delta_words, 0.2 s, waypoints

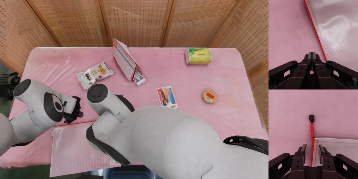R -120 771 164, 0 100 -1, 19 -1 -98, 25. L -285 765 169, 25 97 -6, -21 0 -98, 1. Camera 835, -1 93 37, 100 1 0

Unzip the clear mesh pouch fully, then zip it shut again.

R down 4 tipaway 0 open 1 L right 0 tipaway 0 close 1
